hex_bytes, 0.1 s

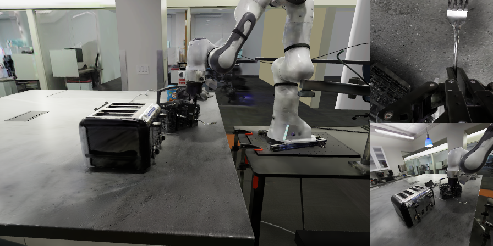R 30 314 1062, -8 100 1, -14 0 -99, 8. Camera 415, 0 31 95, 100 0 0

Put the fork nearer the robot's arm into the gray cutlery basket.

7E47C9785825754894FFF
